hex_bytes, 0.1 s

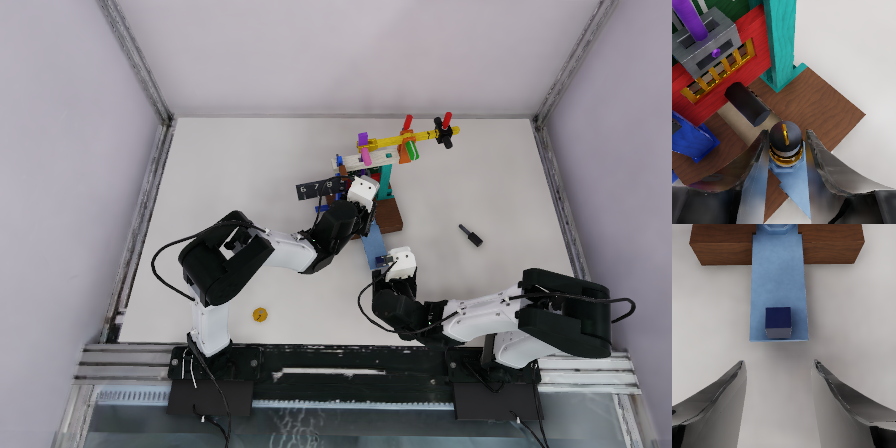R 109 923 384, -18 34 92, 98 -1 20, 46. L 71 888 546, 52 28 81, 84 -1 -54, 23. Camera 990, -1 87 49, 100 1 0

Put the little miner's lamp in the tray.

80080080080080080077F7DF7FB809800800800FFF
